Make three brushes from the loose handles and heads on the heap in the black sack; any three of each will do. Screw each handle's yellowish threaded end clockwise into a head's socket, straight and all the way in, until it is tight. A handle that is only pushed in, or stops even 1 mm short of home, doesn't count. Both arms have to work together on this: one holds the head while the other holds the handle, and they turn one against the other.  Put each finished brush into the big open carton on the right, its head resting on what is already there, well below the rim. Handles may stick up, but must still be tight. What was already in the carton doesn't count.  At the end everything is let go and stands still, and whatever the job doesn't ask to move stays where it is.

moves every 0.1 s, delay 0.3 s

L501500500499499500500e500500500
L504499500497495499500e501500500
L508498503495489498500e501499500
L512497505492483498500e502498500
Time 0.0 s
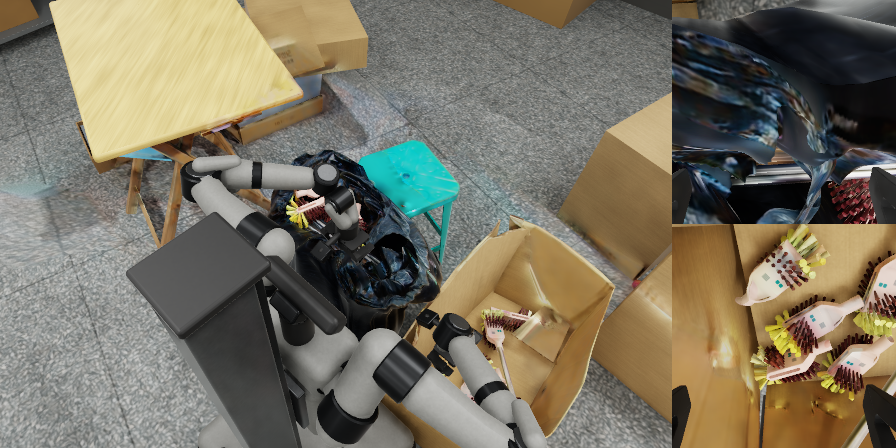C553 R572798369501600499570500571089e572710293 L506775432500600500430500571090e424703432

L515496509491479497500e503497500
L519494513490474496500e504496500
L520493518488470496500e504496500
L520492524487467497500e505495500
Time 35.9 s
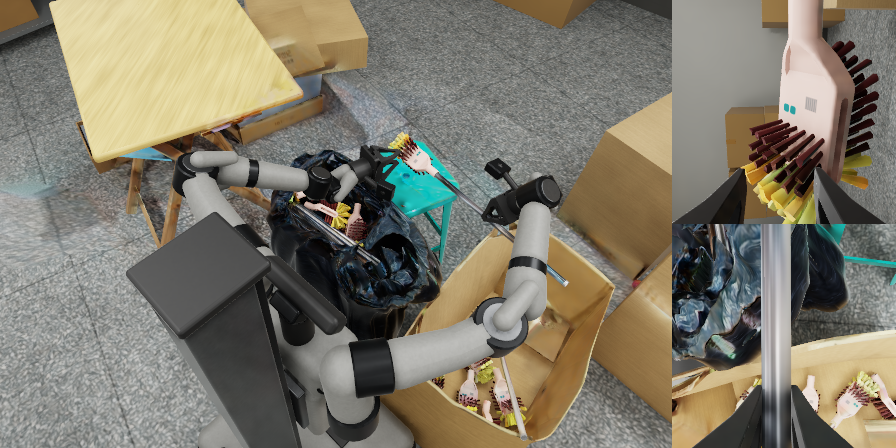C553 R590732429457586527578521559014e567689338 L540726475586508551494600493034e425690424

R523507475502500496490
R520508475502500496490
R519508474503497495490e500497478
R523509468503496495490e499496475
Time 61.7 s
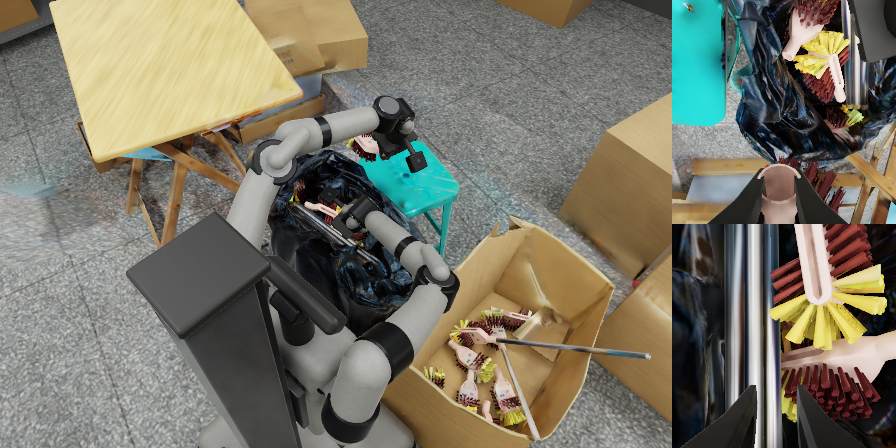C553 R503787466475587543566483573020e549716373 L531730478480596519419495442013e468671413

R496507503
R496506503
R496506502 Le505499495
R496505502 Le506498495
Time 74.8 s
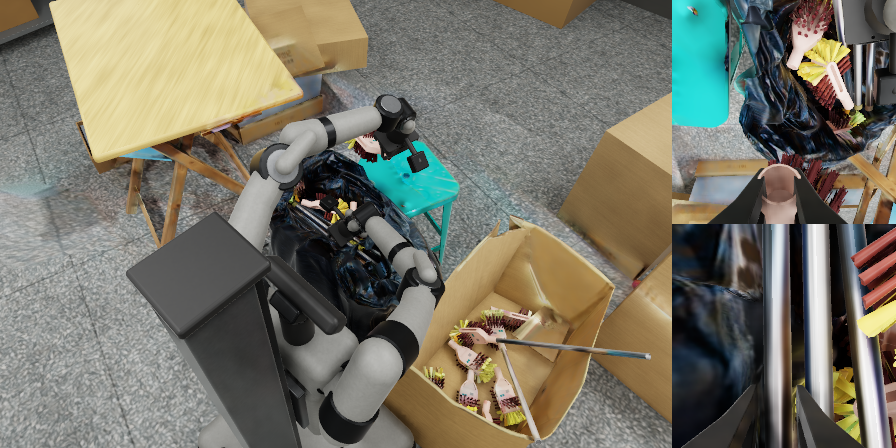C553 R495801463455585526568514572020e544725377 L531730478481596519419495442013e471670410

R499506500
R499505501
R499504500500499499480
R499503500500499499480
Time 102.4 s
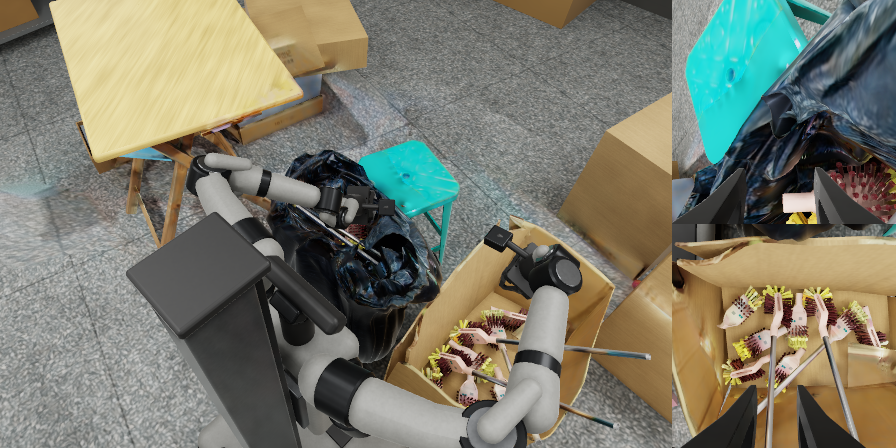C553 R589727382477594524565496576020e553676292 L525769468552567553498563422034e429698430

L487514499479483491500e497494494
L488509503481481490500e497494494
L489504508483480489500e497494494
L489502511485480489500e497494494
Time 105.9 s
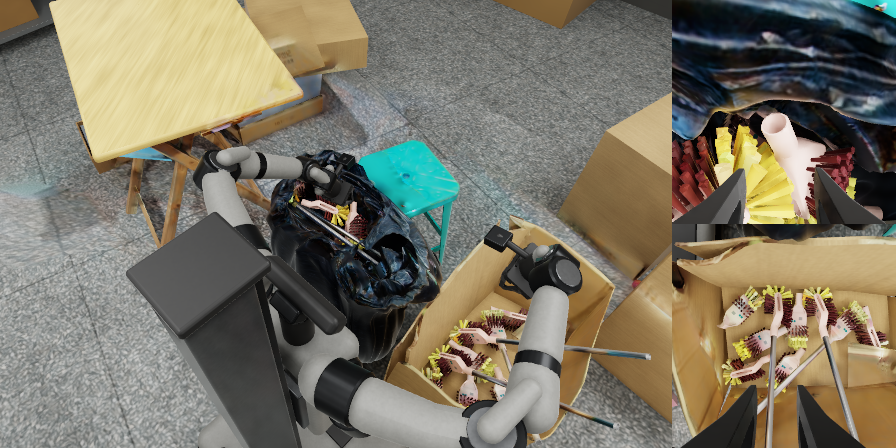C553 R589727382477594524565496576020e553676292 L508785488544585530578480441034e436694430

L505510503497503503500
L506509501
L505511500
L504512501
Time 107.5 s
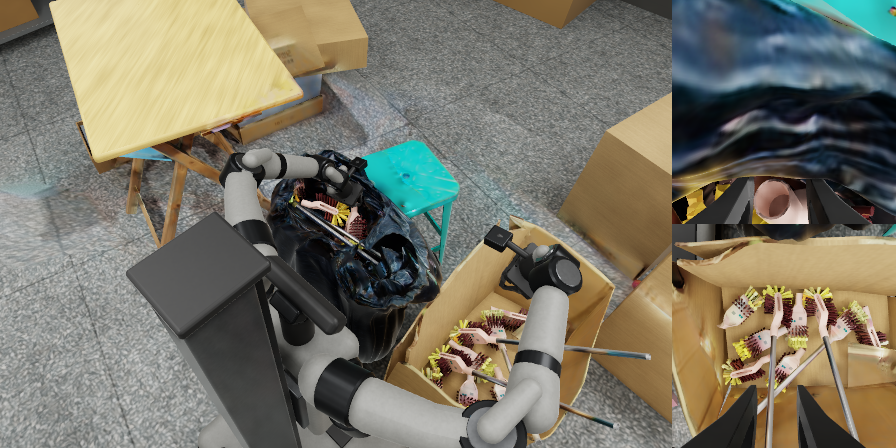C553 R589727382477594524565496576020e553676292 L516795493543587524576480438026e447701435

L501501495503499498500
L501500496
L500502496503500498500
L500503496505499497500
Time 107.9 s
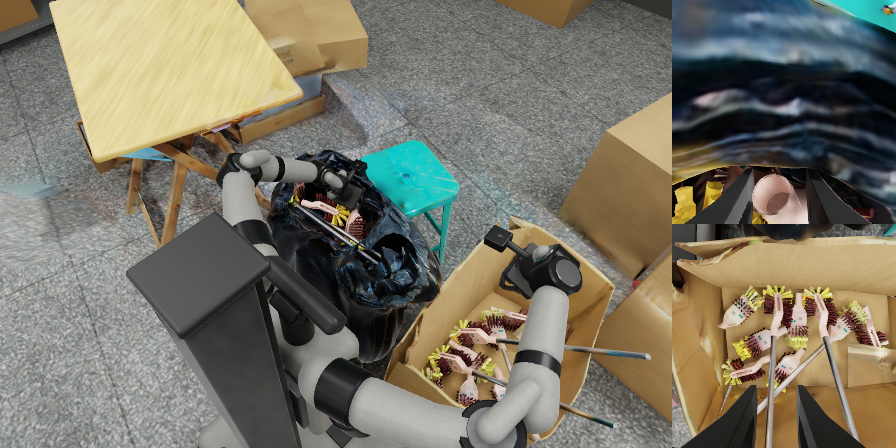C553 R589727382477594524565496576020e553676292 L516795491545585528576480438026e445701435

L499504494505499496500
L499505494505499496500
L498504495506499496500
L498503496503500498500e500498498
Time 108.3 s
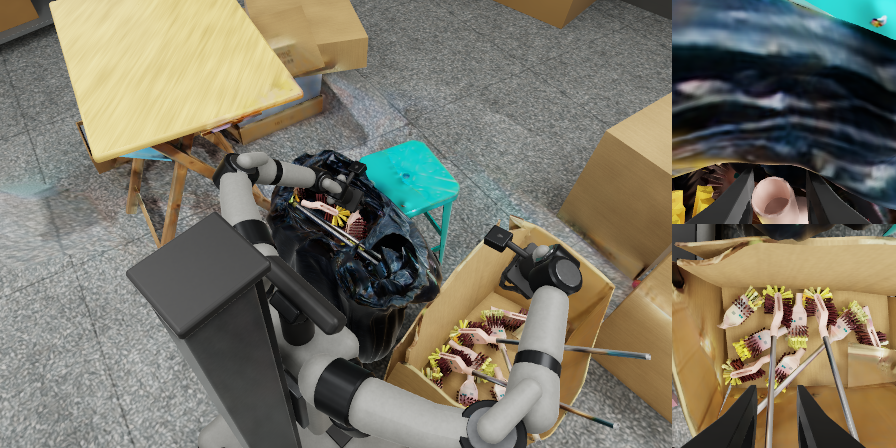C553 R589727382477594524565496576020e553676292 L517795490548581533576480439026e443701434

L498503497e503497499
hold
L503497502
L502499501
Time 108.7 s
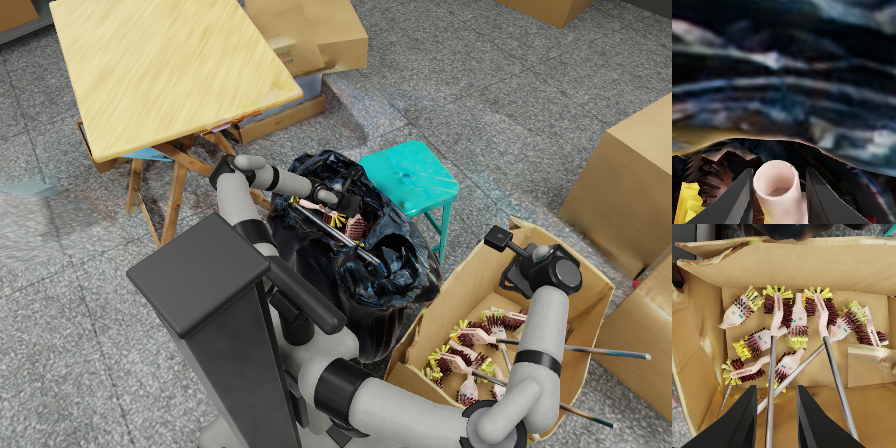C553 R589727382477594524565496576020e553676292 L516797488551577538576481438026e441701434

L502499500
hold
hold
hold
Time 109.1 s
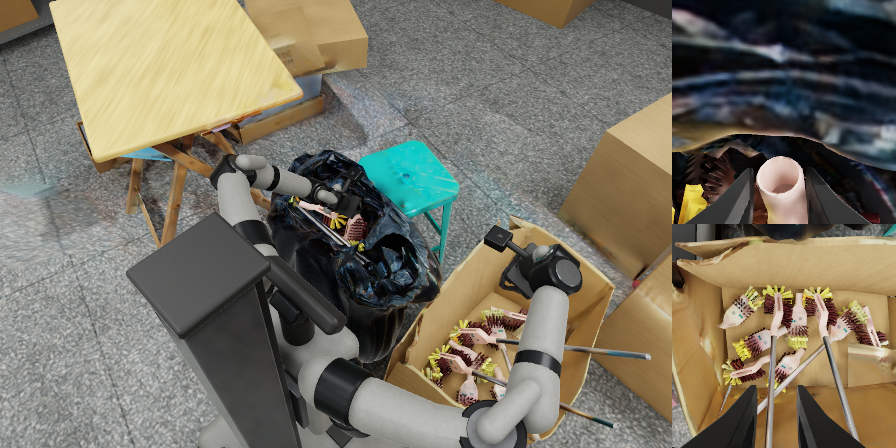C553 R589727382477594524565496576020e553676292 L516797489551577538576481438026e442701434

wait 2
L500500500500500500474
L500500500500500500474
L500500500500500500486
L498501500501500501486
L498501500501500501486
L501495503
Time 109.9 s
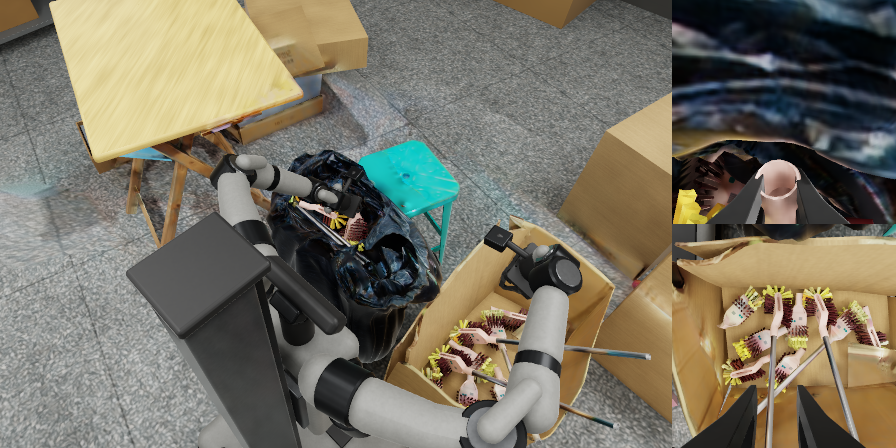C553 R589727382477594524565496576020e553676292 L517796488552577538576480438014e442701434

L503491506
L503489507
L504487510
L505486510
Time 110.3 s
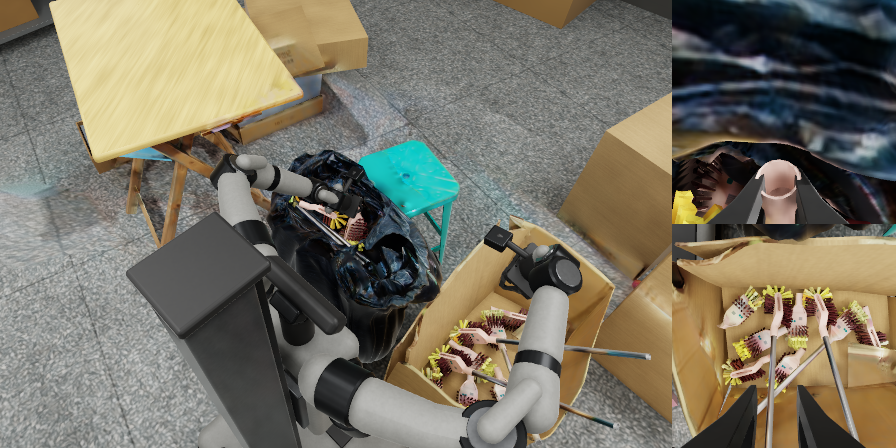C553 R589727382477594524565496576020e553676292 L518796488552577538576480438013e442701434

L507486508
L509484508
L510483507
L509484507
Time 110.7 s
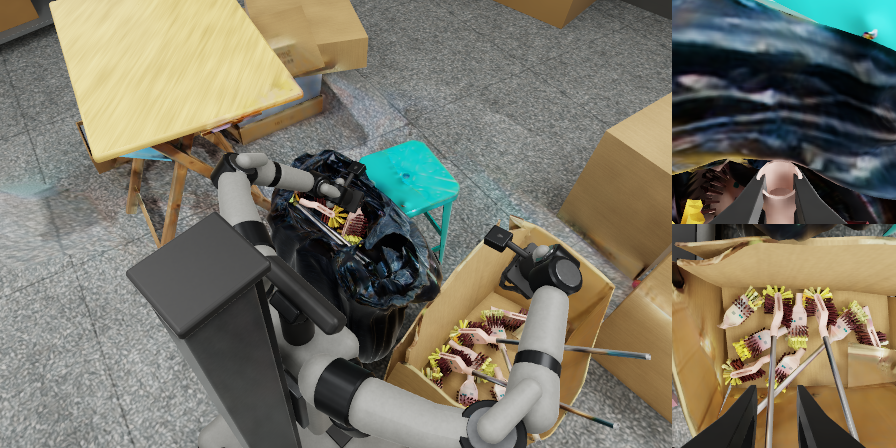C553 R589727382477594524565496576020e553676292 L518793491550578538576481438013e443699434

L507484505
L505484504
L505483504
L504481505
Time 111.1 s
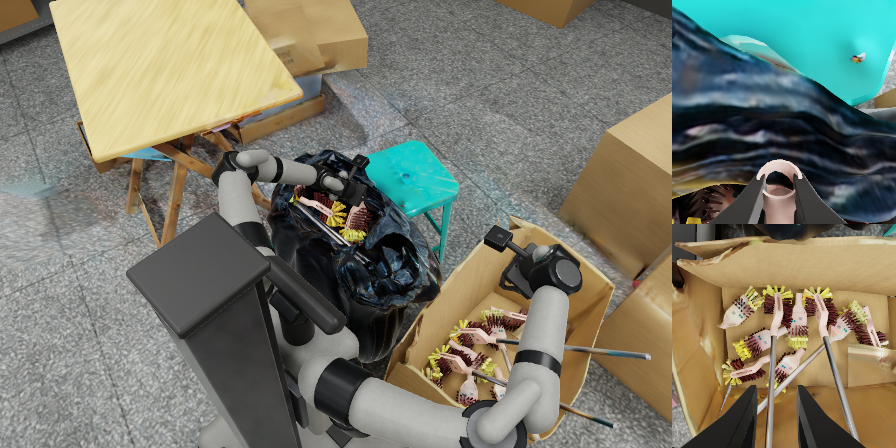C553 R589727382477594524565496576020e553676292 L520787493550577538576481438013e444698433

L503480504
L502480504
L501481502
L500482499
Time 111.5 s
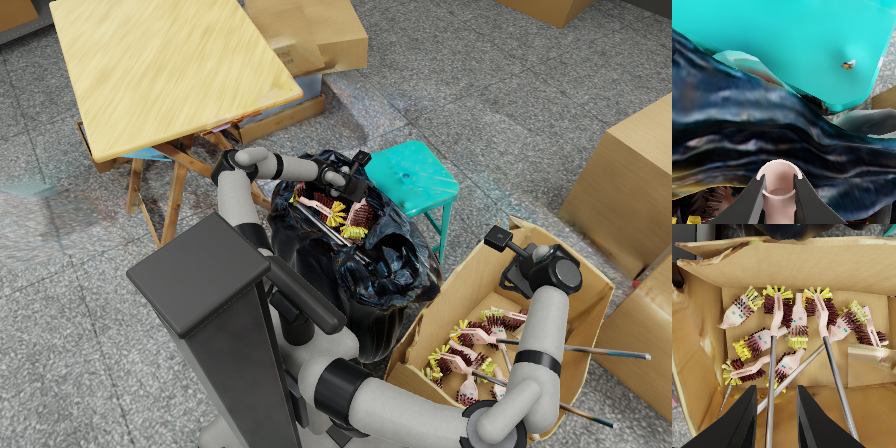C553 R589727382477594524565496576020e553676292 L521784493550578538576481438013e443696433

L500486497
L498487497500508505490
L497487496501515510490
L496483499502518511490
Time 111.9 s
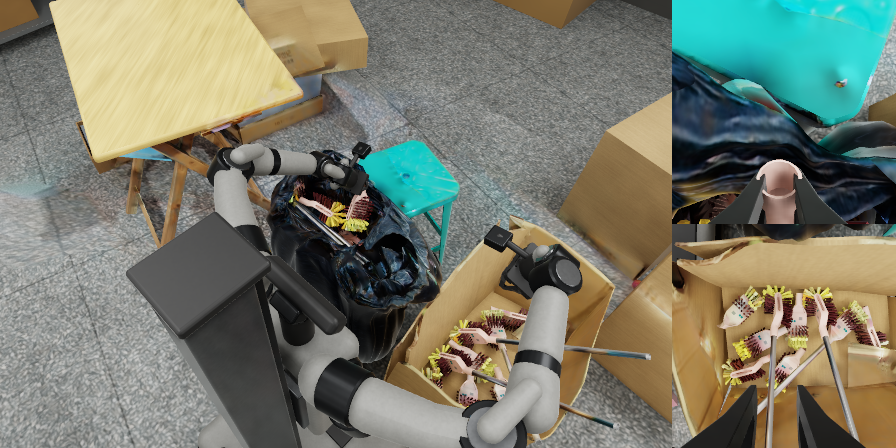C553 R589727382477594524565496576020e553676292 L521777495551577539576481438013e442693431

L497483500502517511490
L494485500503517511490
L492486501504517512490
L488487502503516512490
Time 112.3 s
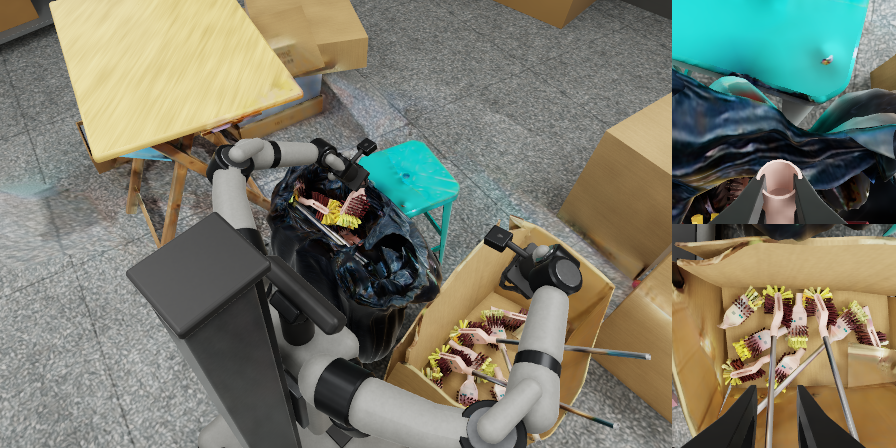C553 R589727382477594524565496576020e553676292 L521772492549582529564489424013e443689429

L485489504503515513490
L483490504503515514490
L483492502503516515490
L484492501503516514490
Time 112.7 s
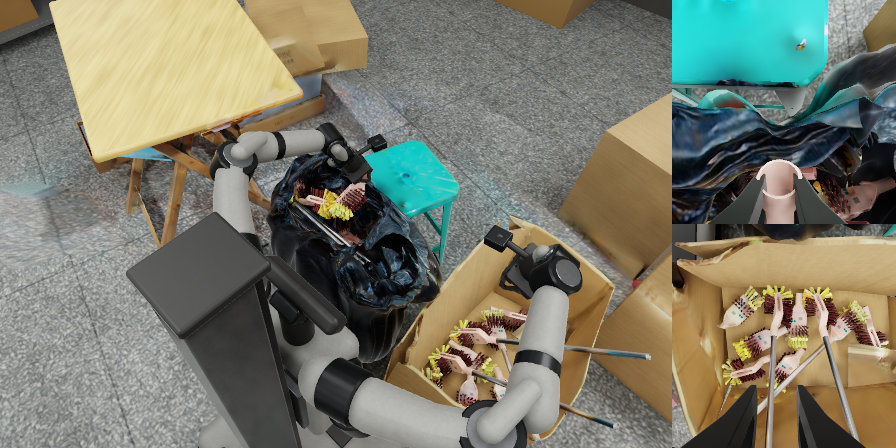C553 R589727382477594524565496576020e553676292 L522764491545587520544499410013e446685427

L484491502503515514490
L486496504502508510490
L488501505502501505490
L489505503500498503490
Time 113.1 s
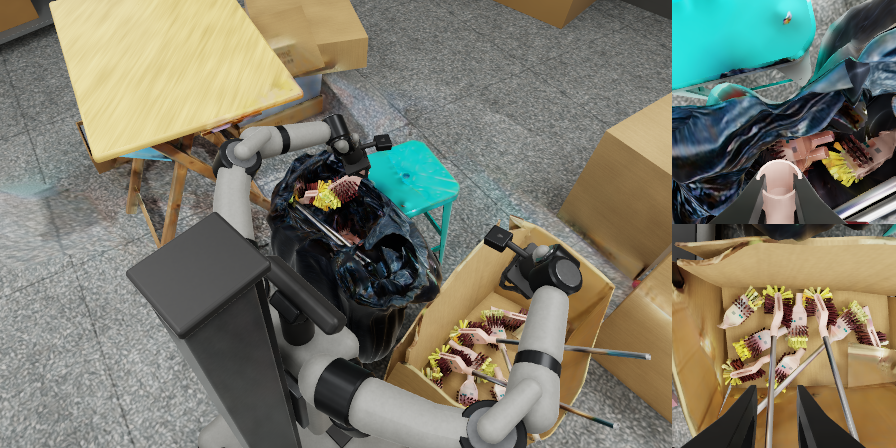C553 R589727382477594524565496576020e553676292 L519759490535593514520507402013e448681425

L489506503500498503490
L489506503500498503490
L489506503500498503490
L489506503500498503490
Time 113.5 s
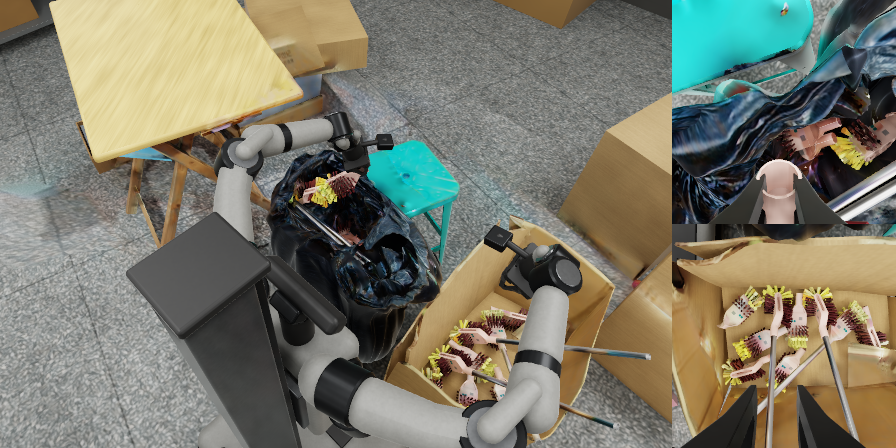C553 R589727382477594524565496576020e553676292 L519758490532594514514510401013e449680424

L490506503500499503490
L490506503500499503490
L490505503500499503490
L490505503500499503490
L490505503500498503490
L490505503500498503490
L490505503
L491505504
L491505504
L491505504
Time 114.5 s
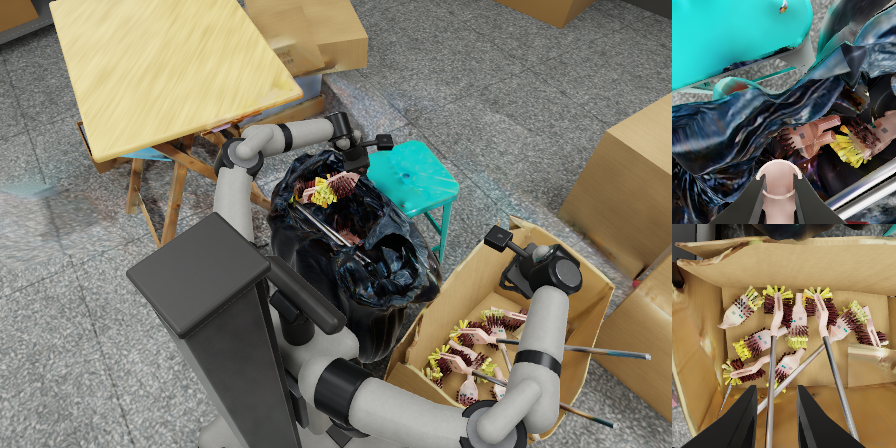C553 R589727382477594524565496576020e553676292 L519758490532594514514509401013e449680424

L493510505500492498490
L495516505499485493490
L496520504497482491490
L497521503497482491490
L499519502498482490490
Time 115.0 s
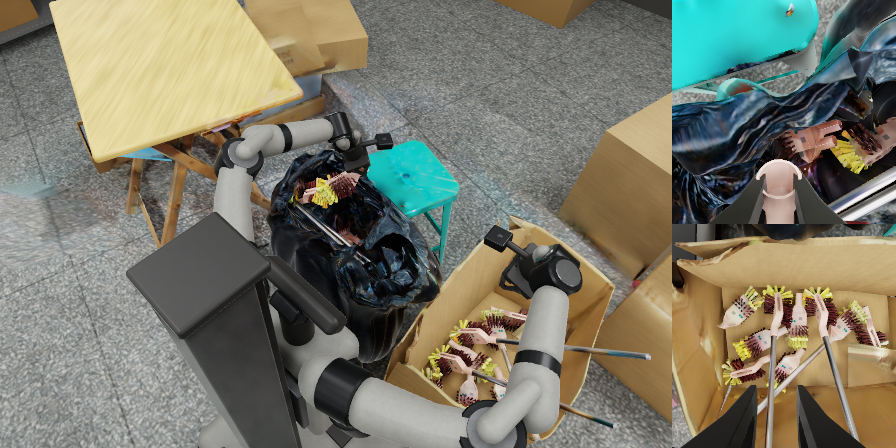C553 R589727382477594524565496576020e553676292 L519759491535592517525508403013e449681425

L498523500497483491490
L495517501498489496490
L502509500498491494490
L507506497499490492490
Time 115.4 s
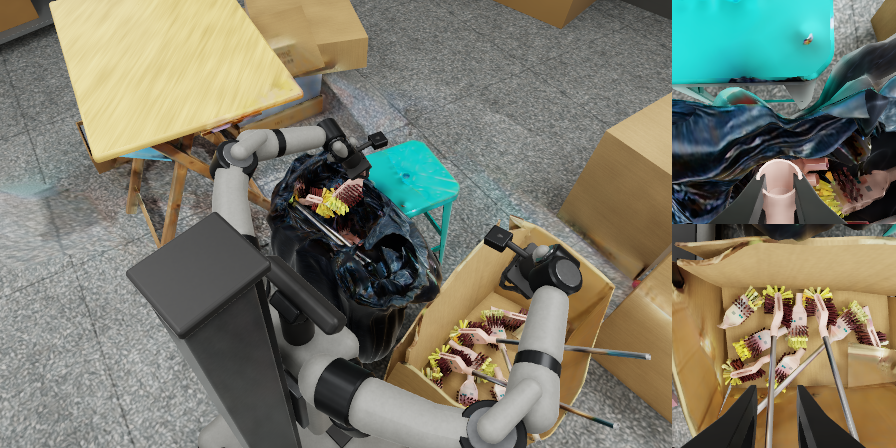C553 R589727382477594524565496576020e553676292 L520764492542588523545502411013e446684427

L509507496498489491490
L509507495498491492490
L508505496499492493490
L508504495499493494490
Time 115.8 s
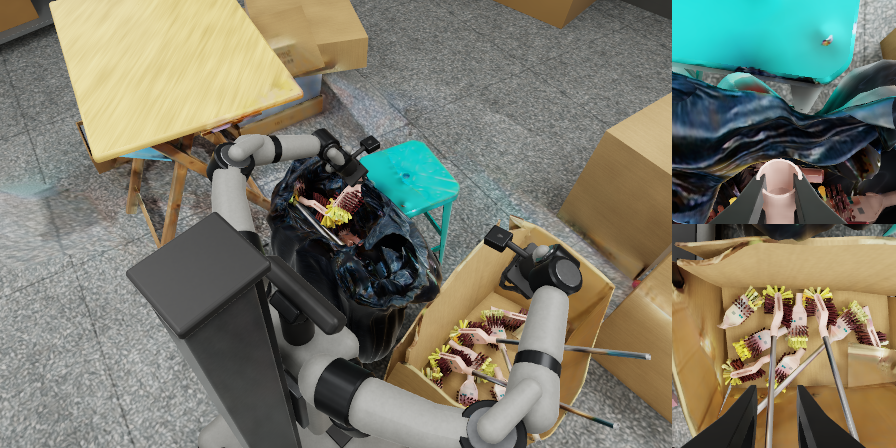C553 R589727382477594524565496576020e553676292 L519769492544585528558496419013e443688429

L509503496499493494490
L509501497500495494490
L508501496500496495490
L507501496499495495490
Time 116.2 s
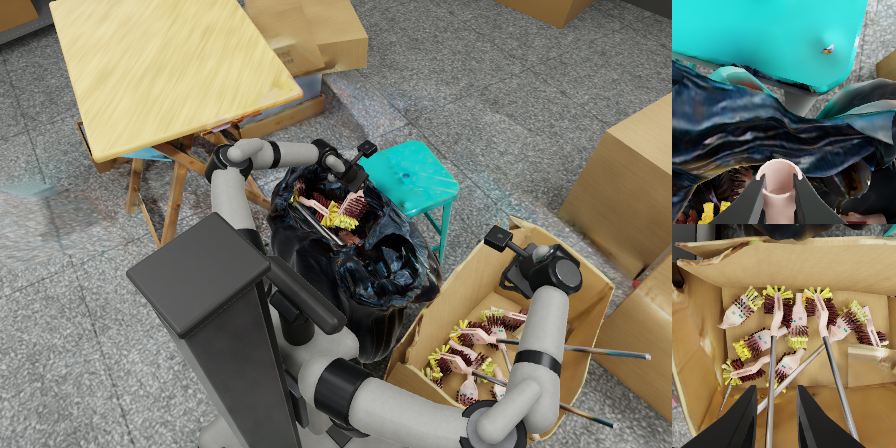C553 R589727382477594524565496576020e553676292 L520773491547582532568490427013e442690429

L508500497499495495490e503498499
L508499497500496495490e503498499
L510498497500497495490
L513493499501496494490
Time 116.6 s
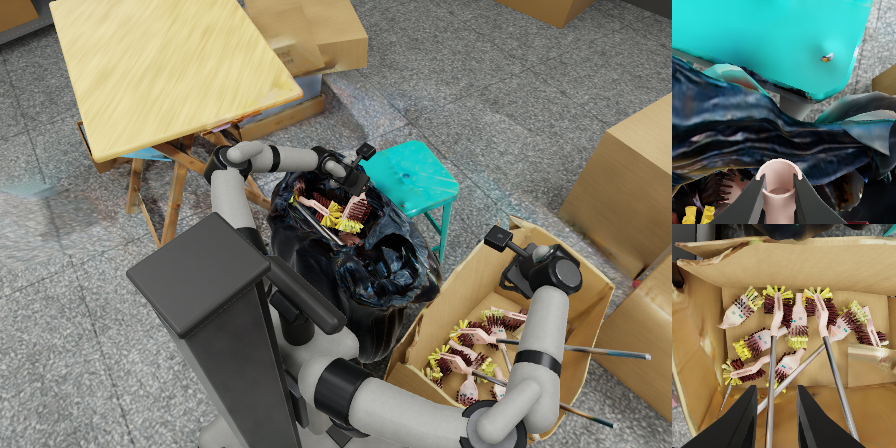C553 R589727382477594524565496576020e553676292 L520775490548581534571487431013e441691430

L511497496500496495490
L509499496500496495490
L507498498500498496490
L507496497
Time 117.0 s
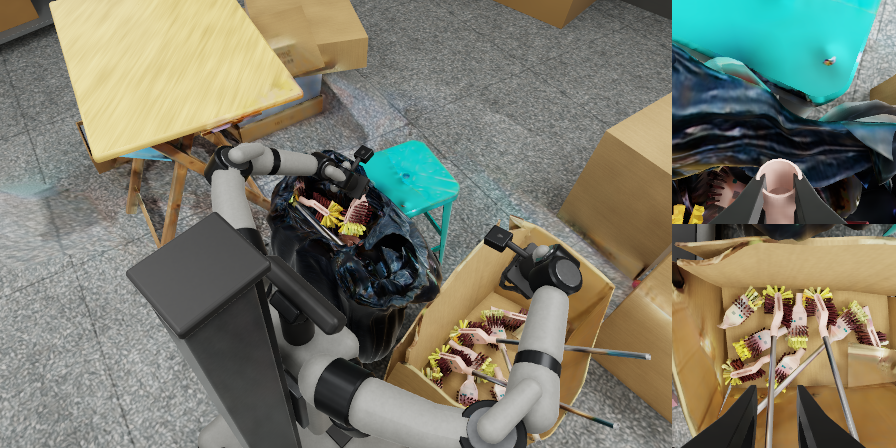C553 R589727382477594524565496576020e553676292 L521777489549579537575484436013e442691430

L507495496
L508495495
L507495495
L507495496
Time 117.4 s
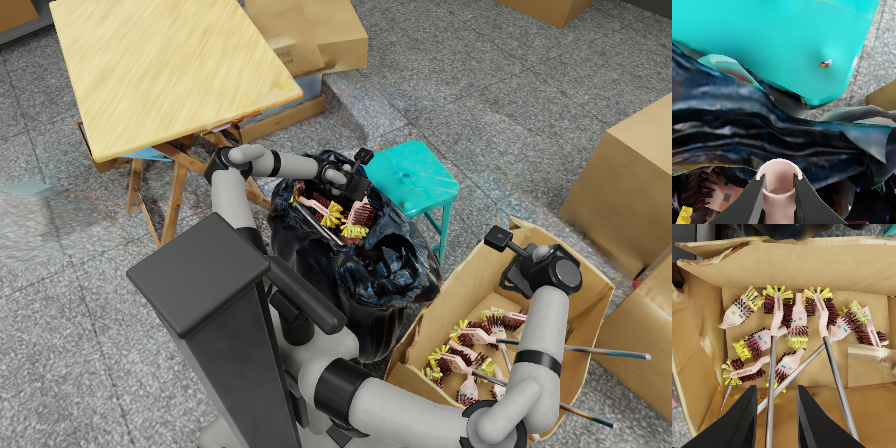C553 R589727382477594524565496576020e553676292 L522777488550578538576483437013e441691430

L506495498
L506494500
L506494500
L506494500
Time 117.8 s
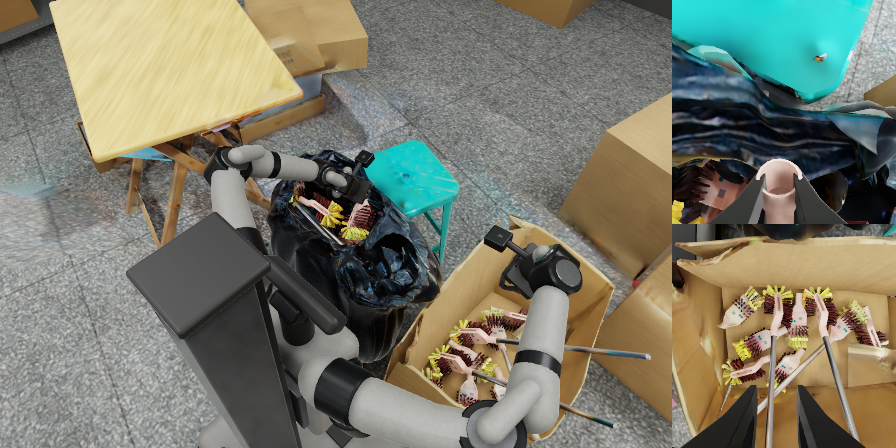C553 R589727382477594524565496576020e553676292 L522778486550578538576483437013e441691430

L506494500
L505495500
L504497499
L503498500
L502498500
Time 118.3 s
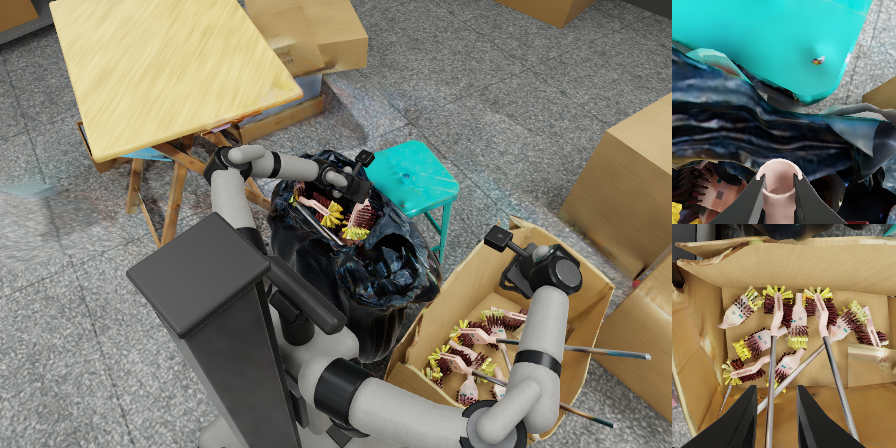C553 R589727382477594524565496576020e553676292 L523777486550578538576482437013e441691430

L502498500
hold
hold
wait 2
L500494500
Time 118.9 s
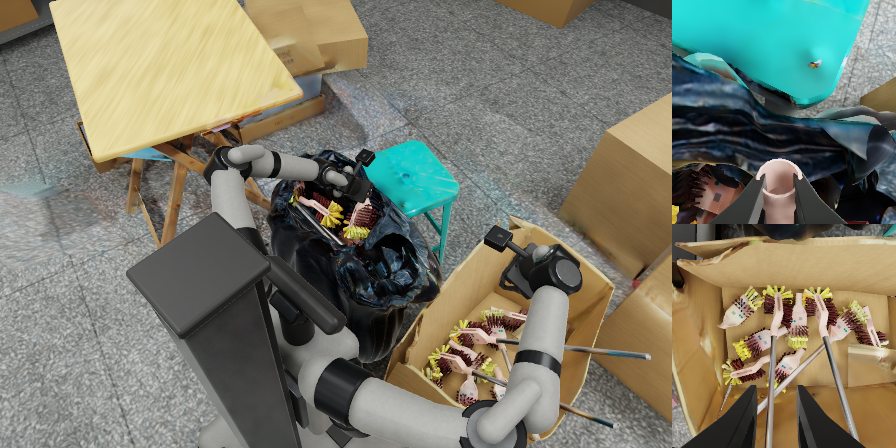C553 R589727382477594524565496576020e553676292 L523777486551577538576481437013e441691430

L500488500
L500484500
L498485500
L497488500
L497488499499501502490
L497487499500502503490
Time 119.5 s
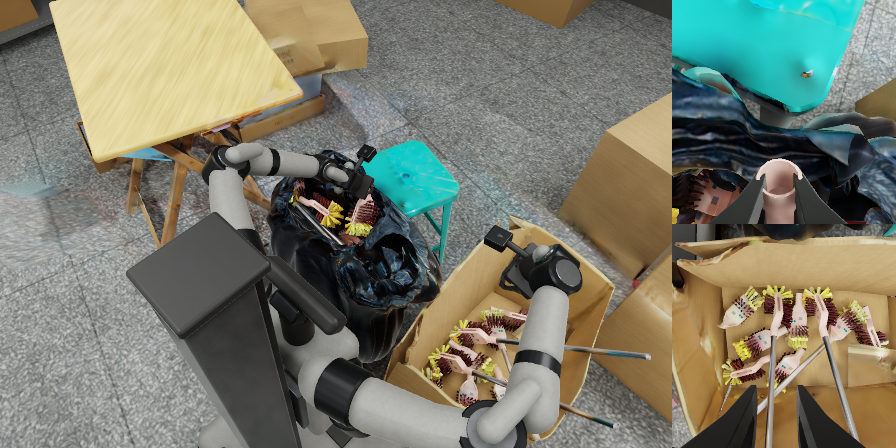C553 R589727382477594524565496576020e553676292 L524772487552576539575481437013e441689429

L497485501500503503490
L497485502501503503490
L496490503501502502490
L496490502501503503490
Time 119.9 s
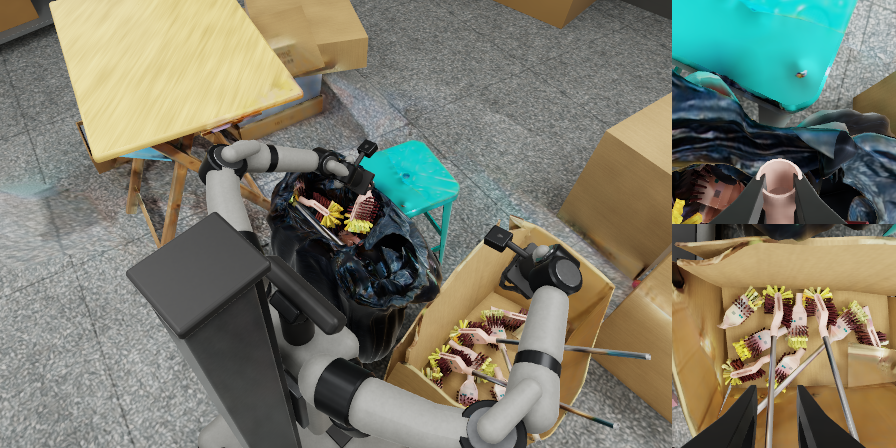C553 R589727382477594524565496576020e553676292 L524766485551578536574482435013e440687427

L495488502501505504490
L497484504501506504490
L498484503501506504490
L497488503501505504490
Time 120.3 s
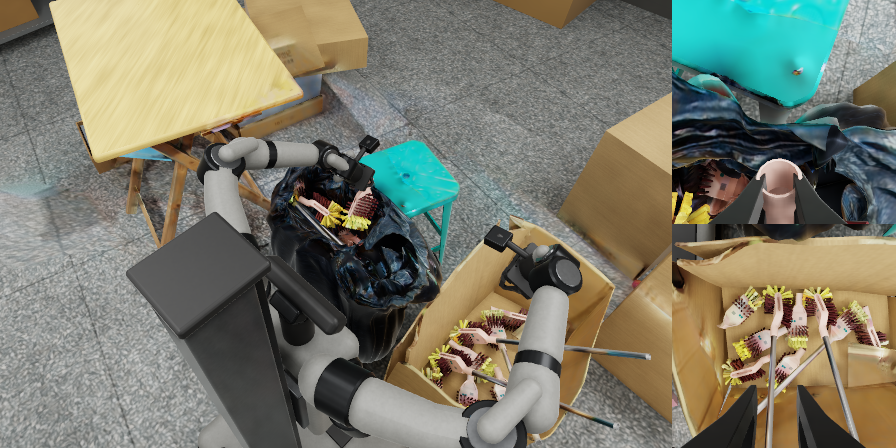C553 R589727382477594524565496576020e553676292 L524762485550579535572484433013e439685426

L498489501501505504490
L498487501501506504490
L498485501501506504490e505490493
L498484502501506504490e506490493
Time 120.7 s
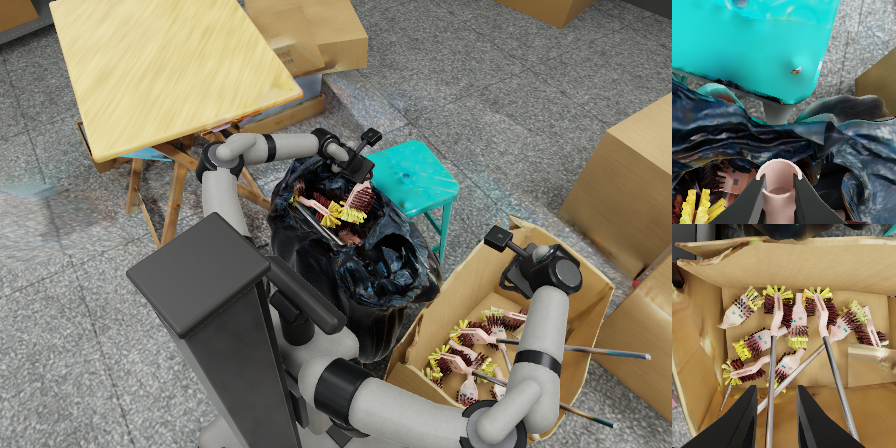C553 R589727382477594524565496576020e553676292 L523756486549581532568488427013e439683424

L498487502501505504490
L498494502501503503490
L498499501
L497501501
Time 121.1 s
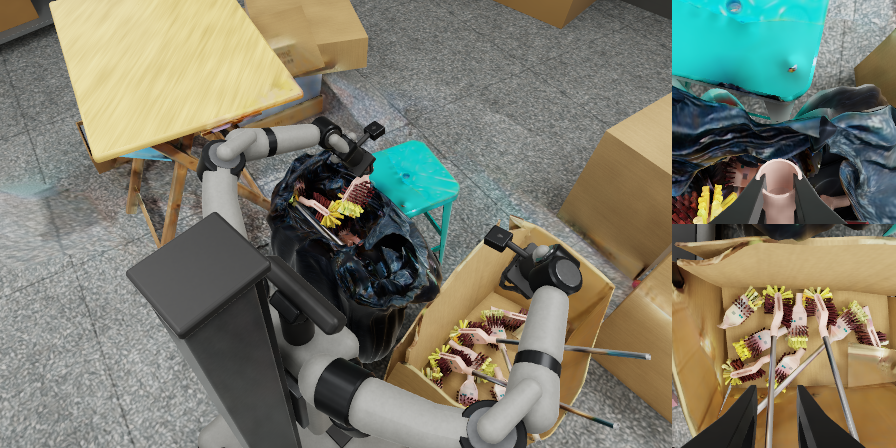C553 R589727382477594524565496576020e553676292 L523751486548583529562491422013e441680423

L497501501
L497501501
L497502501
L498501501
L498501501
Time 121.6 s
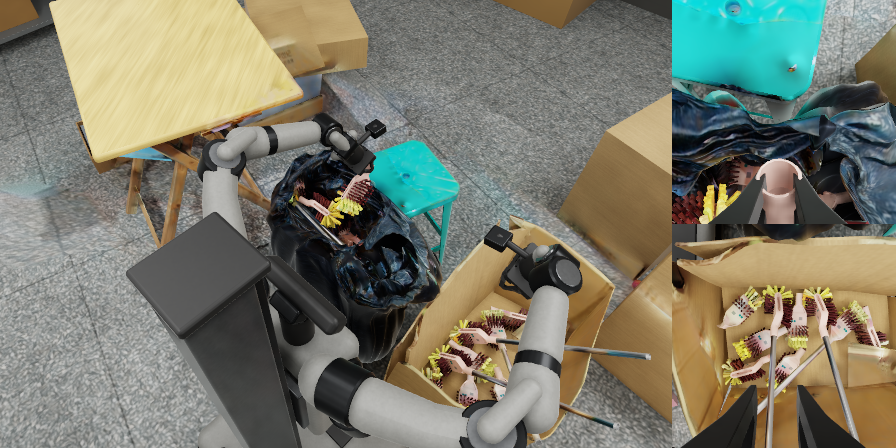C553 R589727382477594524565496576020e553676292 L523749486547583529561492421013e441679422

hold
hold
hold
L501500500e500500500
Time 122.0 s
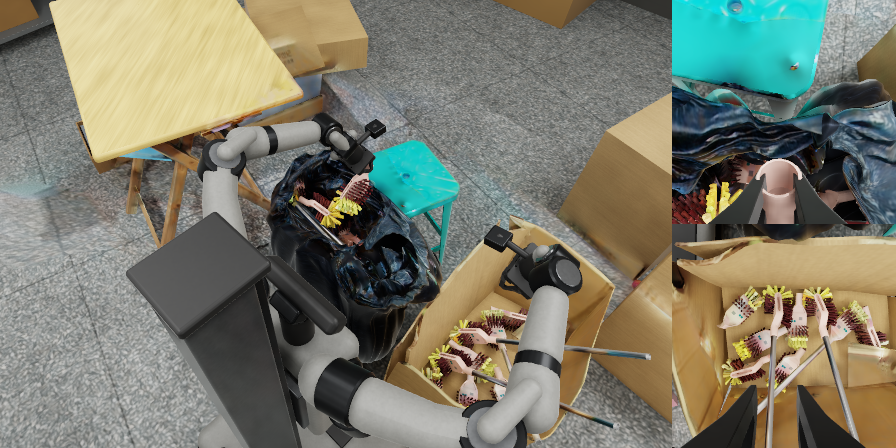C553 R589727382477594524565496576020e553676292 L522750486547584529561493421013e441679422

L505497502502502499490e501500500
L510495503504505498490e503499500
L516491504505509497490e505498500
L522487504507512497490e507498500
L524485504508515497490e508498500
L529482501509518497490e509497499
L530481499510520497490e510496499
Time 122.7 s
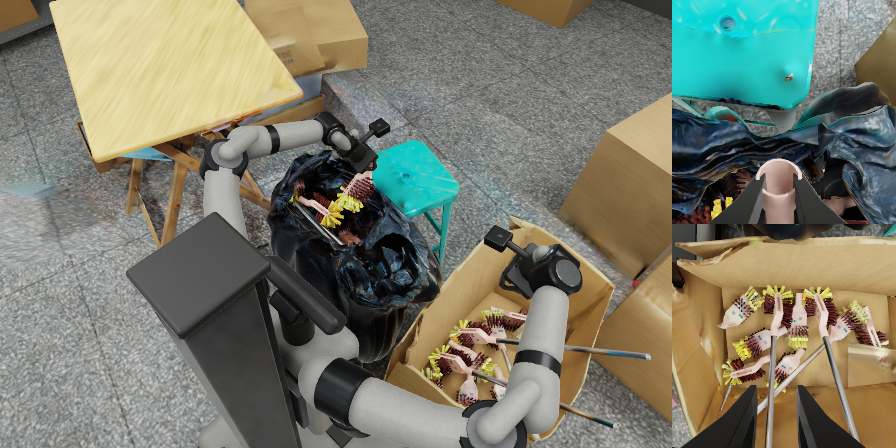C553 R589727382477594524565496576020e553676292 L526748487550582528553496416013e443679422

L532481495510522499490e511496499
L530482491510524501490e512496499
L528484488510526503490e513496498
L525486485510528506490e513495497
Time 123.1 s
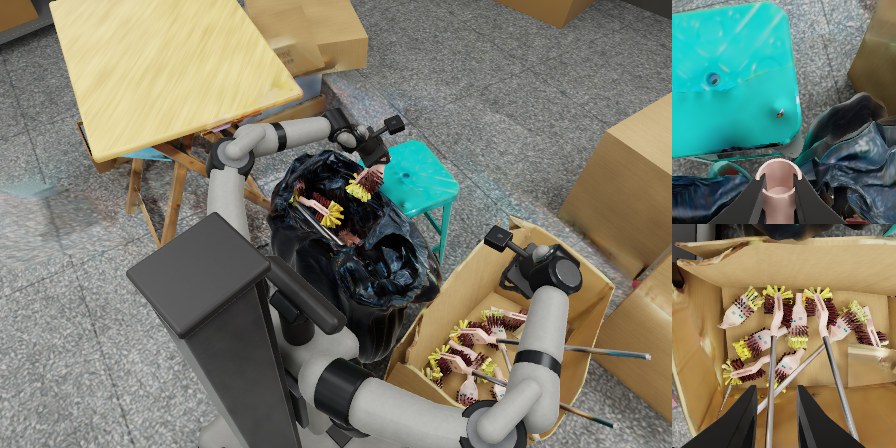C553 R589727382477594524565496576020e553676292 L536742487558578524530506405013e446678422

L520489484509528509490e514496497
L515491482508528512490e514496497
L510493482509527514490e514496496
L504495484509526516490e514496496
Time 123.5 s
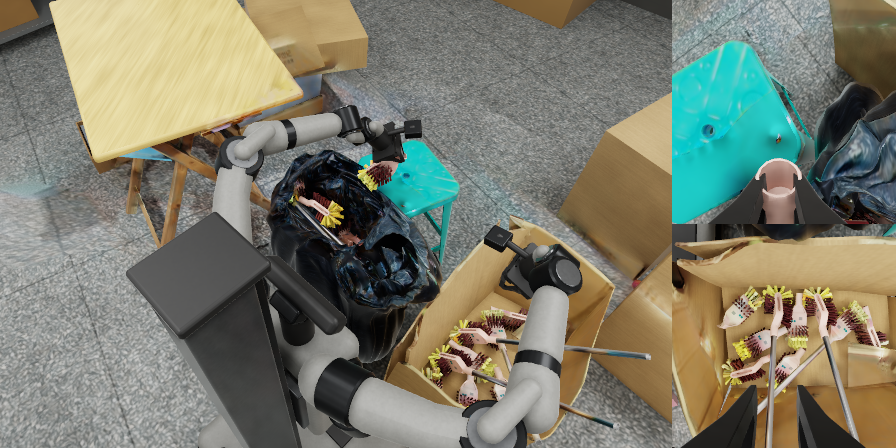C553 R589727382477594524565496576020e553676292 L545737483559580512493520402013e451676421

L498497487508524519490e514496496
L492497491508521521490e514496496
L489496494508519521490e513496495
L486495496507517521490e512497495
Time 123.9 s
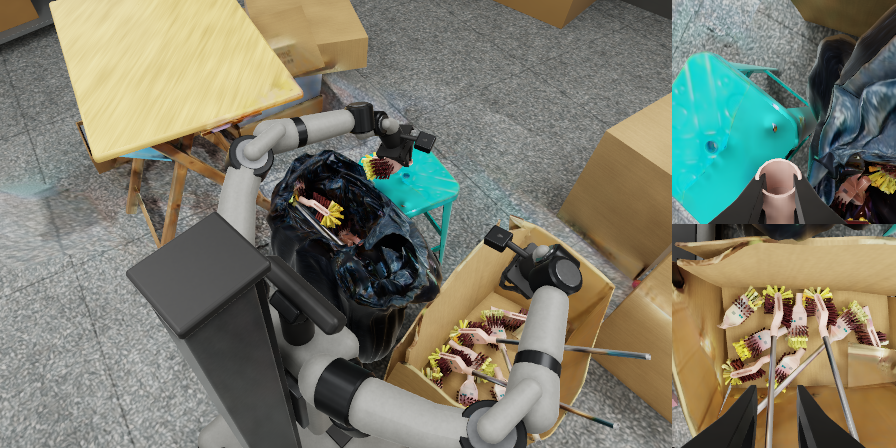C553 R589727382477594524565496576020e553676292 L546736477541591503453524415013e456675420

L484494500507514521490e511497496
L484492502507511520490e510498496
L485491502507509518490e509498496
L487490502506507516490e507498496
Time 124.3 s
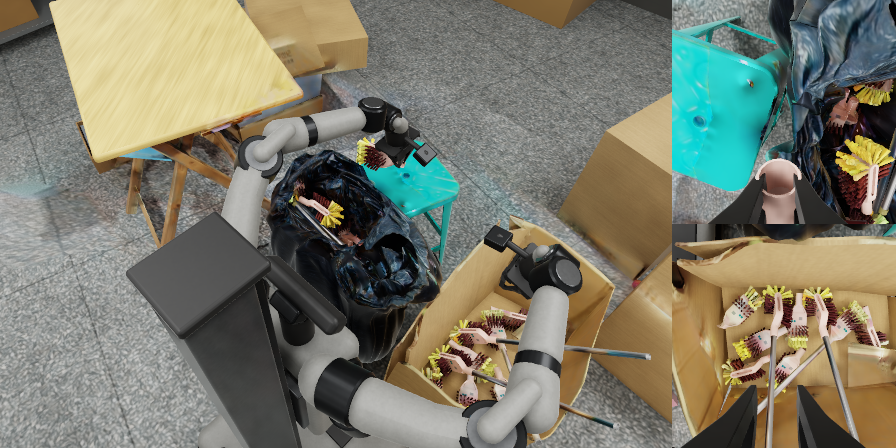C553 R589727382477594524565496576020e553676292 L539734476508599507426511433013e462673418

L489491502504505513490e506498497
L492492502503504509490e505499498
L496495501502503506490e502499499
L499498500501502502490e501500500
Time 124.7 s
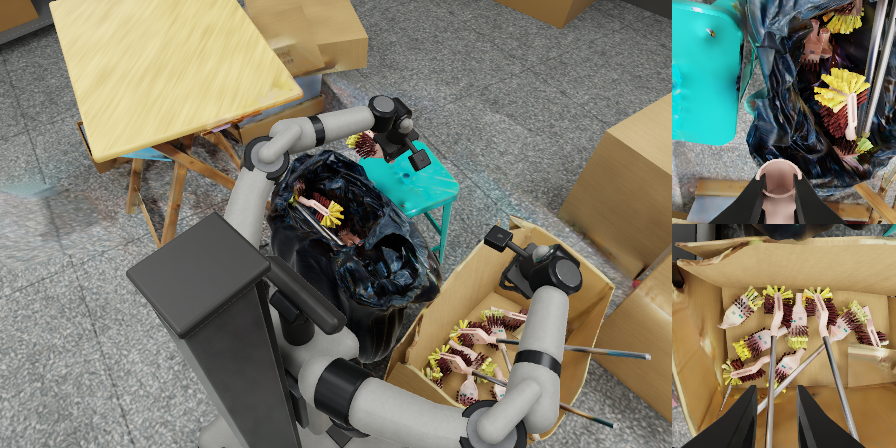C553 R589727382477594524565496576020e553676292 L533731477488598515420499440013e464672417

hold
L501501499
L502501498
L502501498
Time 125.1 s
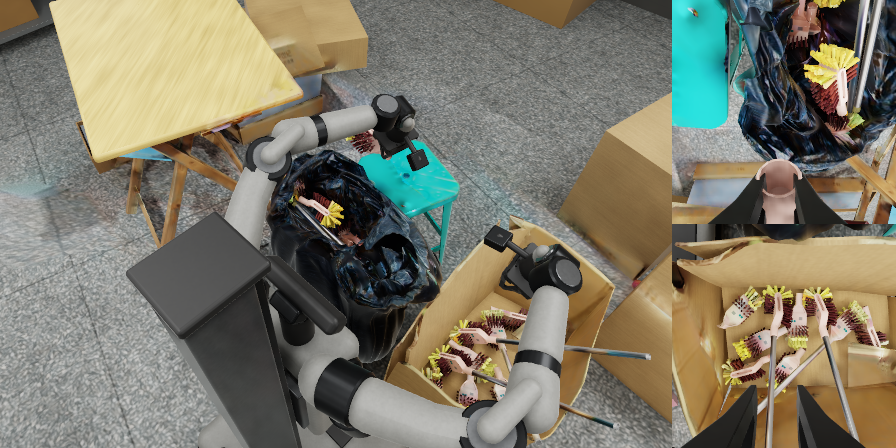C553 R589727382477594524565496576020e553676292 L531729478481597518419495442013e465672416

hold
hold
hold
hold
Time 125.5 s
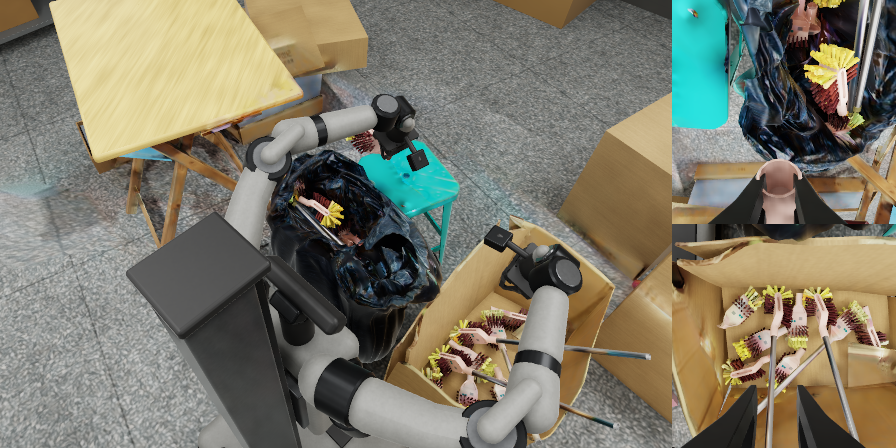C553 R589727382477594524565496576020e553676292 L531729478481597518419495442013e465672416

hold
R498501504e501500502
R494504517502500502500e505500510
R487510536504500504500e510500521
R479516553506501505500e514501532
R470522565506502506500e516502541
R461528571506502508500e517505550
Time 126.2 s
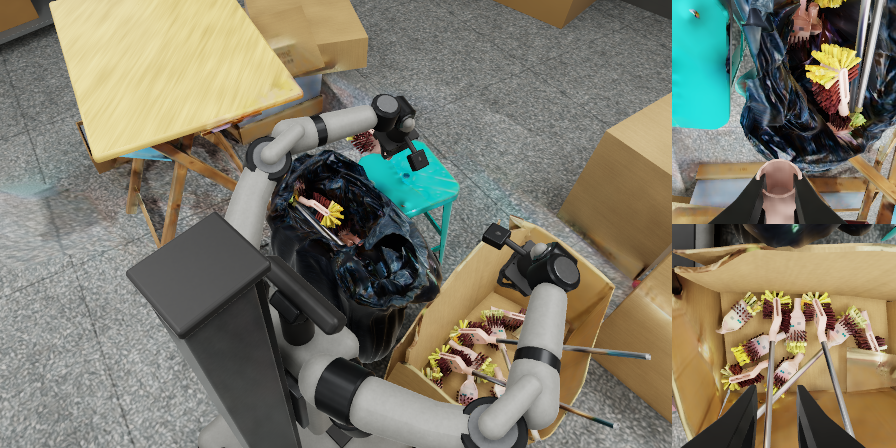C553 R588727386476593526565496576020e554676295 L531729478482597518418495443013e465672416

R452534574504503510500e515509557
R443539573502504510500e512512562
R434543569500505509500e507515564
R426545561498505509500e501518564
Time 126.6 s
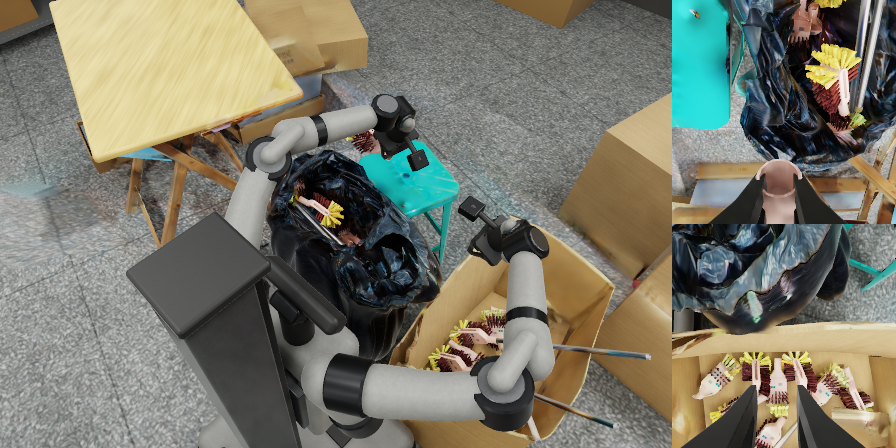C553 R573737416467587537569496572020e560678314 L531729478482597518418495443013e465672416

R422546551496505508500e495520563
R421545540494504506500e490521559
R421542529493503505500e486521554
R424537518493503503500e483520547
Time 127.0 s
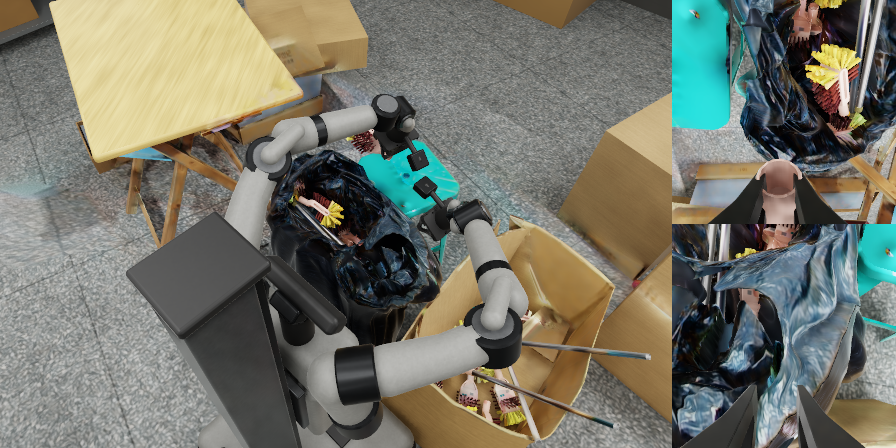C553 R550751439460582540575504566020e562683335 L531729478482597518418495443013e465672416

R433531509493502502500e482517539
R444525504493501501500e483514531
R460518501494500500500e486511523
R476511499496500500500e491507513
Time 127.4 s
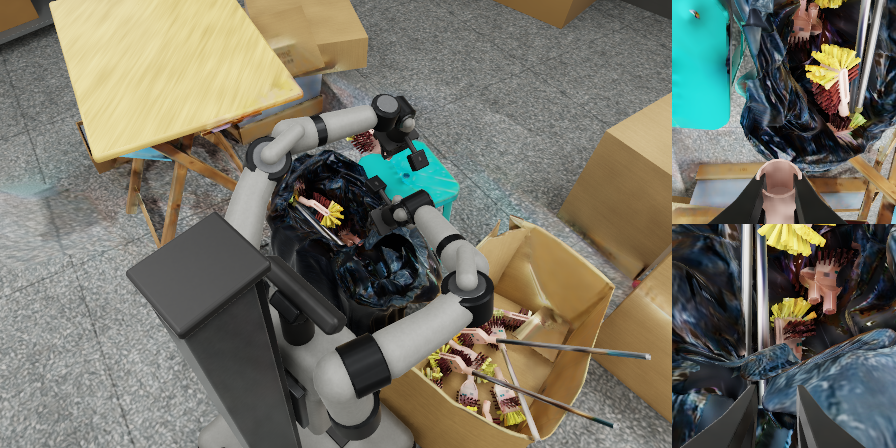C553 R520766450457583536578514561020e557690355 L531729478482597518418495443013e465672416

R491505499e497503505
R501502500
R504502500
R504501500
